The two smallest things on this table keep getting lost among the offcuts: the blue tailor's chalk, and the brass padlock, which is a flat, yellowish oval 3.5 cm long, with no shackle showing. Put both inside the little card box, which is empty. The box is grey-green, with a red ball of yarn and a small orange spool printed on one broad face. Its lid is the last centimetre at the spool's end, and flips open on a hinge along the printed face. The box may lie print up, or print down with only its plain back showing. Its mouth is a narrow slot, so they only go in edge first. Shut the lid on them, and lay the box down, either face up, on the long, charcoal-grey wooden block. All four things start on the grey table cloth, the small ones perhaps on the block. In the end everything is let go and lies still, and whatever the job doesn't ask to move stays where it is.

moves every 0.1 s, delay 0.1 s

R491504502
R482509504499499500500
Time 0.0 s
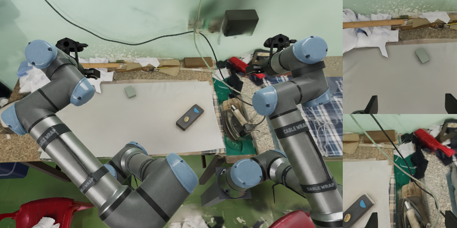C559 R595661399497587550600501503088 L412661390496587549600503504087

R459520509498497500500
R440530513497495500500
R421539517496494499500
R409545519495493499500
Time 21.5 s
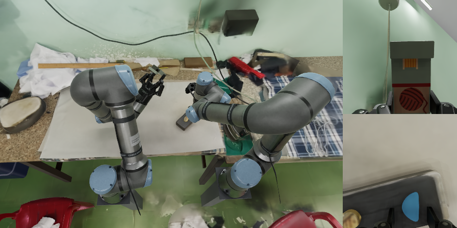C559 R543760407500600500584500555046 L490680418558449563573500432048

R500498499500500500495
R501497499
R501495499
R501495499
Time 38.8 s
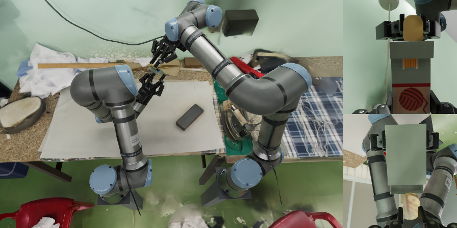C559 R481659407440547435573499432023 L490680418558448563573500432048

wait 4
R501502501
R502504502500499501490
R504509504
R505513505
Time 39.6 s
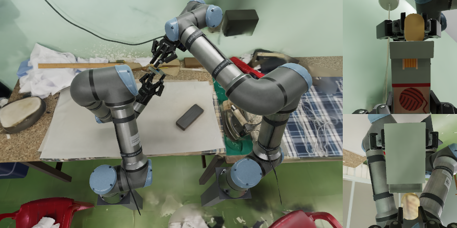C559 R482660407440547435573500432023 L490680418558448563573500432048

R506517507
R507520508
R506518507
R505516507
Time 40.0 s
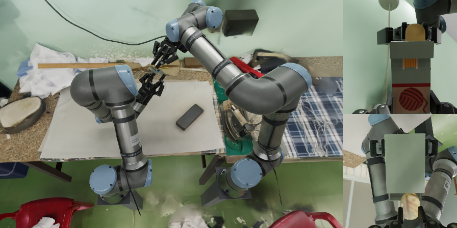C559 R483663408440547435574500432023 L490680418558448563573500432048

R503512505499500500515
R502508504499500500515
R501506503500500500515
R501504502500500500515
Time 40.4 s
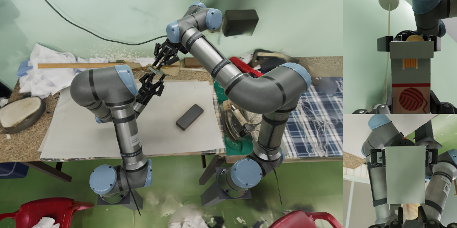C559 R484665409440547435574500432023 L490680418558448563573500432048

R501503501500501500515
R500502501
hold
hold
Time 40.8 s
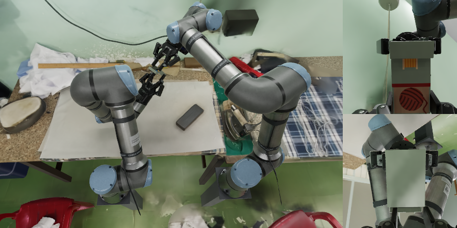C559 R484666409440546435573500432038 L490680418558449563573500432048

hold
hold
hold
hold
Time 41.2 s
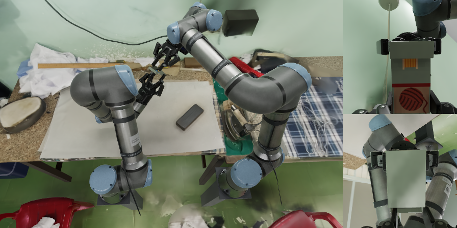C559 R484666409440547435573500432038 L490680418558449563573500432048

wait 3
R499493500498499502500 L498500498496500503490
R498485500496499504500 L497501497493500506490
R496473501493500506500 L494502493484500513490
R495465502491500507500 L491503490477500520490
R495467502495500504494 L489504486470500526490
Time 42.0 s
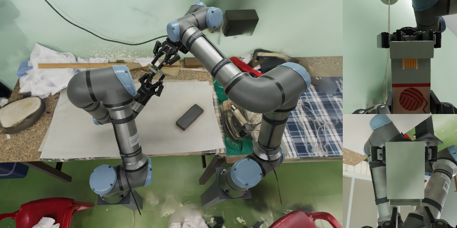C559 R484661409438542433573500432038 L489681417562458567573499432048

R496472502499500500494 L488504485468500528490
R497482502501500499494 L490504484473501523490
R498490502505500495489 L491503485476501520490
R498496501504500496492 L493505484479501518490
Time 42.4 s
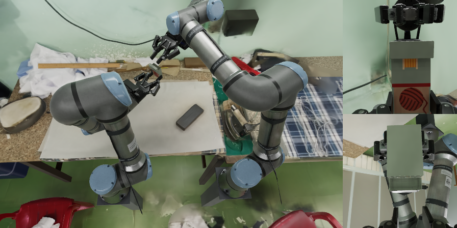C559 R483655409438540433573500432032 L486681415567490574574500433048

R499498501507500494500 L492503488480501517490
R499498500506500495500 L493506486480501517490
R500498501508500494493 L492505489480501517490
R500498501506500495495 L493507485479501518490
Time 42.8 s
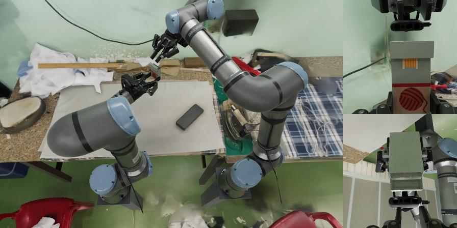C559 R483654410440547435573500432027 L484681413567510573574500433048

R501498501508500493495 L491508484475501521490
R500498501506500495495 L493508483476501520490
R499503499507500495495 L493507481475501522490
R497507497507500495500 L493507479473502523490
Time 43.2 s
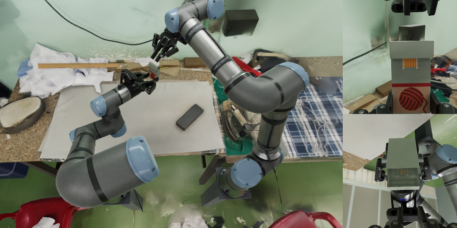C559 R483654410443554438573500432023 L481683412564530571574500433048

R493516493505500496500 L496506479477502520490
R490524489504500497500 L497504481482502516490
R490524488502500498500 L499502484487502511490
R490523489 L500501489493501506490
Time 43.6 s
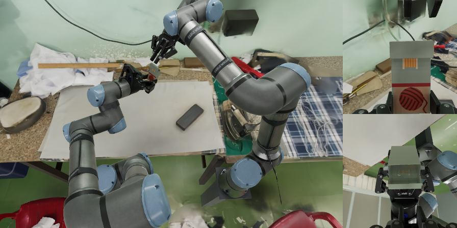C559 R481658408444557440573500432020 L480684409559549564574500433048

R493516492 L500500494496501503490
R495511495 L501499497
R497506497 L501499498
R499503498
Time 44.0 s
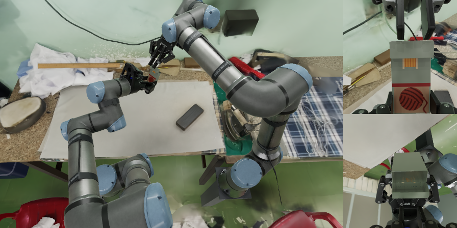C559 R480661406444558440573500432020 L480684407558552562573499432048

R499502499
hold
hold
hold
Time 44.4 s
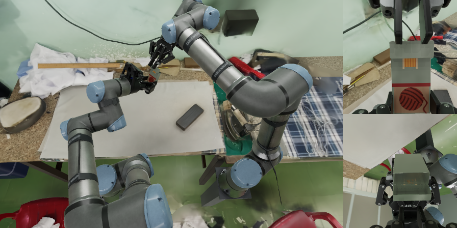C559 R479662406444558440573500432020 L480683407558552562573500432048

hold
hold
hold
R501502501
R502505501
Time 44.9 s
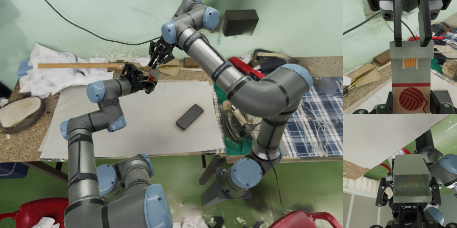C559 R479662406445558440573500432020 L480683407558552562573500432048

R505508504
R507511506
R510510510
R512510513
R512511514
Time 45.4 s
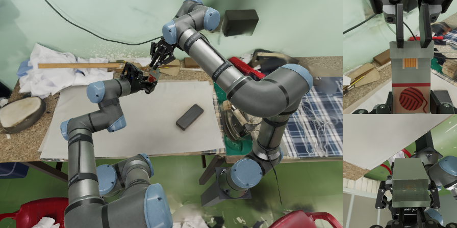C559 R481664407444558440573500432020 L480684407558552562573499432048

R512512514
R509511511
R507510508
R504508505
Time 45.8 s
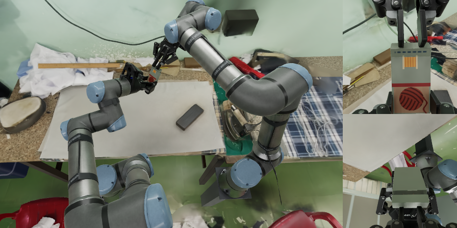C559 R484666410445558440573500432020 L480684407558552562573499432048

R502507503
R501506502
R501505502
R501504501
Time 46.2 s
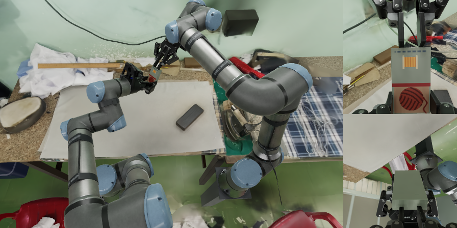C559 R484667411444558440573500432020 L480684407558553562573499432048

R500503501
R500503501
R500503501
R500503501
R500503501
R503497504
R506491507
R520481510502499497500 L502501500499500501490
R534471512505497495500 L504504499497500503490
R557470508512494490509 L517516497489500510490
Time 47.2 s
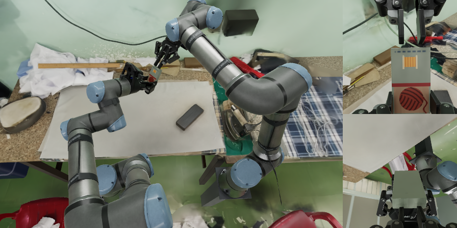C559 R487664412445559441574500432020 L480684407558553562573500432048

R576472503518491485509 L529528494481499516490
R593479497524488482515 L546544491471499525490
R604484493528486480515 L559557488465499531490
R610491491530485480518 L568567486462499533490
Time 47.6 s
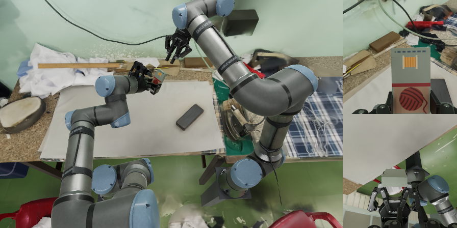C559 R505659412459574447579500439029 L488691405549571551574499432048

R613497490532484480513 L574573484462500534490
R615505489533484480517 L576578483466500532490
R615510489534484481514 L577580483469501530490
R613517490534484482517 L575582483474501526490
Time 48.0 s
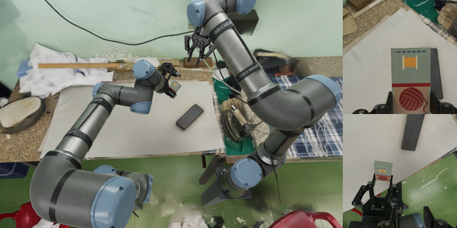C559 R532658408480591465586500450043 L505709401526593526574498433048

R611521490534485484513 L572584484477501522490
R598522491530486487515 L561582486482501517490
R584522493526488489511 L550580489487501513490
R560517495518492492508 L533567492491500509490
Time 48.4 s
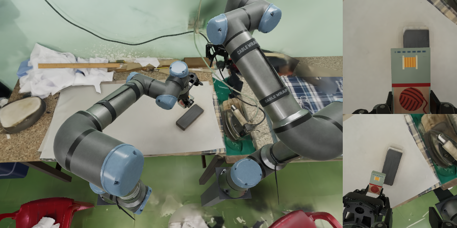C559 R560664405497600491593500462057 L523730397508599508574500432048

R540512497512495495500 L520555495495500506490
R523507498507497497500 L511536497497500503490
R512504499504498498500 L505522498
R506502499 L502513498
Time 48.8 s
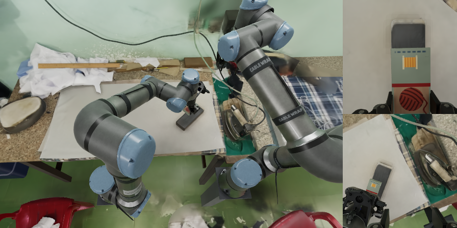C559 R567666404500600499594499465060 L527740397504600505574500432048

R503501500 L501508498
L500505498
L500503498
hold
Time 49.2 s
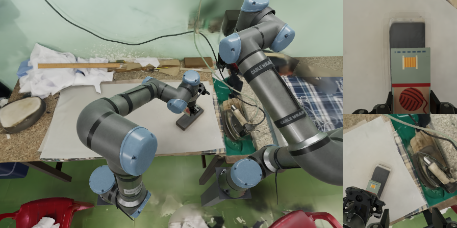C559 R568666404501600500594499466060 L527742396504600504574500432048

hold
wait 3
L499505500
L499511500
L498524500500501500490
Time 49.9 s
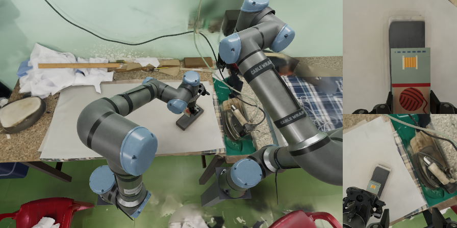C559 R568666404501600500594499466060 L527743396504600504573500432048

L498535500
L498539500500502500490
L498539500
L498532500
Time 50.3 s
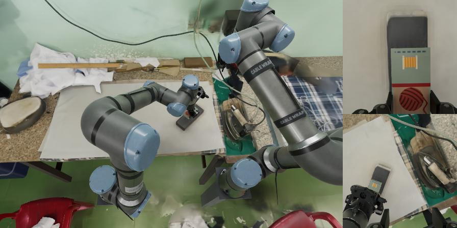C559 R567666404501600500594499466060 L527750396504600504573500431048

L498525501
L499518501
L499512501
L499507501500500500525
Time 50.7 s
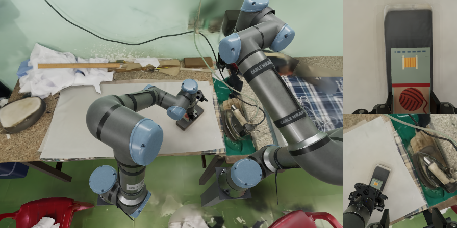C559 R567666404501600500594499466060 L526756396504600504572500431048

L499504501500500500525
L500502501500500500525
L500501501500500500525
L500501501500500500525
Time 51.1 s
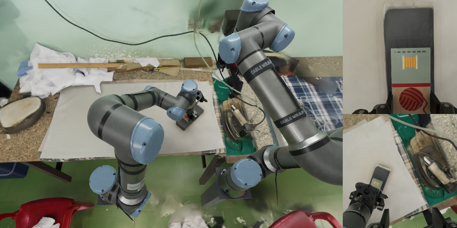C559 R567666404501600500594499466060 L526757396504600504572500431062

L500501501500500500510
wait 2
L500493501
L500487500
L498471498500500500512
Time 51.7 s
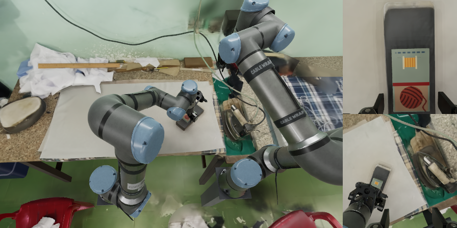C559 R567666404501600500594499466060 L526757396504600504572500431073

L497456496500500500512
L491442490500500500515
L487432484500500500515
L485437483501500500510
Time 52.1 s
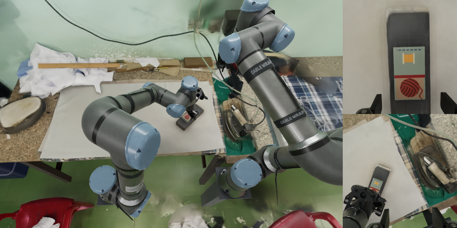C559 R567666404501600500594499466060 L524744394503600504572500431086

L485445482
L489462487
L492476491
L496487495
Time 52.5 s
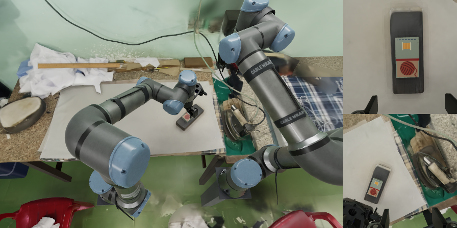C559 R567666404501600500594499466060 L521734391504600504572501431087

L498493497
L499496498
L499498499
L500498499
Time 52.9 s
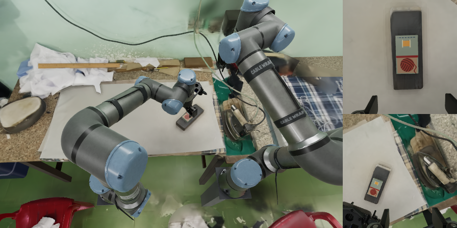C559 R567666404501600500594499466060 L521733390504600505572501431087

hold
hold
hold
hold
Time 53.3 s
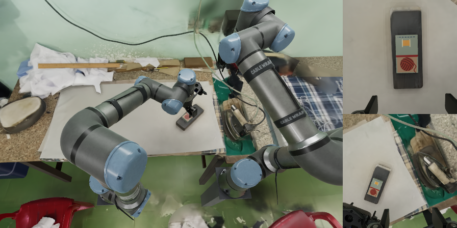C559 R567666404501600500594499466060 L521732390503600505572501431087

hold
hold
hold
hold
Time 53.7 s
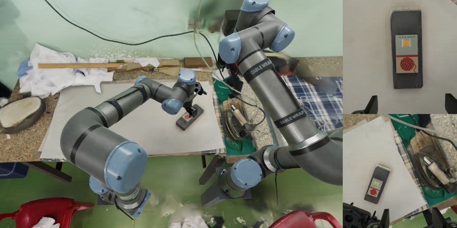C559 R567666404501600500594499466060 L521732390504600505572501431087

hold
hold
hold
hold
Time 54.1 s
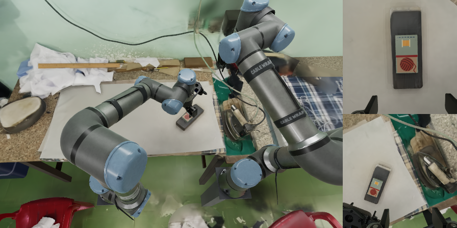C559 R567666404501600500594499466060 L521732390504600505572501431087

hold
hold
